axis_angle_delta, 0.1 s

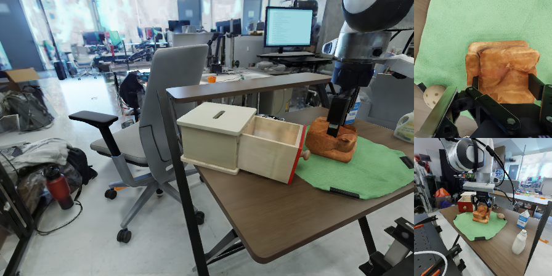R 580 -7 61, 0 0 -100, -46 89 0, 74. Camera 265 454 281, 84 -31 -46, -36 -93 -2

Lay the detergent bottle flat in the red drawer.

position: -0.1 0.0 0.3; rotation: -0.24 0.02 -0.97 0.3; gripper: 7.4
